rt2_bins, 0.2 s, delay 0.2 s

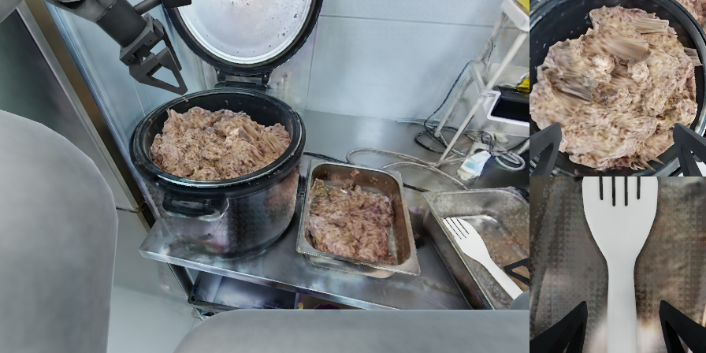R 333 -515 71, 50 15 -86, 27 -96 -1, 58. L 528 219 420, 18 -51 -84, -95 -32 -1, 89. Base. Camera 64 58 632, 70 0 -71, 0 -100 0

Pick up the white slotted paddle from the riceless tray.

0 128 125 127 125 128 127 91 128 125 125 128 130 125 2 128 128 128
